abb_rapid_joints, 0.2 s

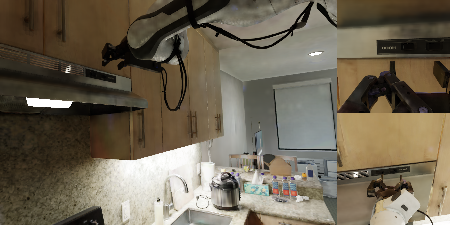R joints -7 -13 14 -110 -1 173 7, 687 95 976, 96 8 -27, -8 100 2, 59. Camera 31 429 742, 73 -68 7, -68 -73 -4
MoveAbsJ [-7.4,-12.8,13.7,-110.0,-1.3,173.1,6.8], vmax, fine, tool0;
g_MoveTo 59.3;

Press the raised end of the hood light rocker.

MoveAbsJ [-4.2,-15.2,11.0,-112.5,2.0,171.3,2.9], vmax, fine, tool0;
g_MoveTo 88.2;
